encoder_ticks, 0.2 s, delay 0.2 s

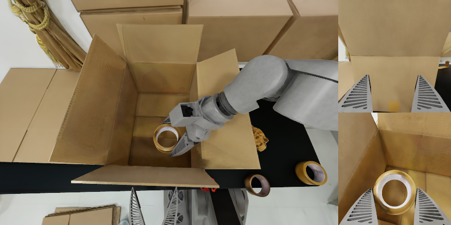R joints -2 -9 -74 -85 22 -55 57, 438 240 211, -11 53 -84, 98 19 -1, 109. L joints 147 -3 -9 -127 -9 -31 -11, 275 284 202, 99 1 -15, 1 -100 0, 120. Camera 321 238 698, 40 0 -91, 0 -100 0
2031,1950,1210,1084,2302,1420,2694,109,3718,2016,1945,606,1949,1692,1926,120

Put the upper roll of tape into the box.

2037,1963,1198,1097,2293,1422,2695,120,3718,2016,1945,606,1949,1692,1926,120
